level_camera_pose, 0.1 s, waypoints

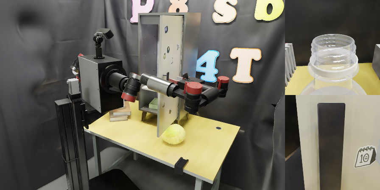R 195 346 1222, -70 -7 71, 71 0 70, 69. L -209 635 1890, 63 0 78, 78 0 -63, 55. Camera 902, 0 34 94, 100 0 0
R549586556430493571571500570069 L448659723563500578578500437055

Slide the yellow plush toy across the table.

R549587556430493571571501570070 L448659723563500577577500437057
